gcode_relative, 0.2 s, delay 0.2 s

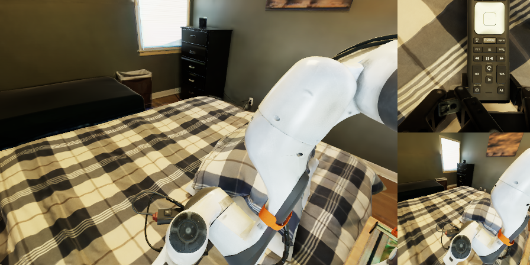R 440 361 108, 30 -18 -94, -54 -84 -1, 50. Camera 174 550 768, 65 -55 -52, -62 -78 5

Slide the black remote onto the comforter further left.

G91 G1 X10.3 Y20.6 Z-1.2 A-0.2 B-0.1 C10.6 S9.3
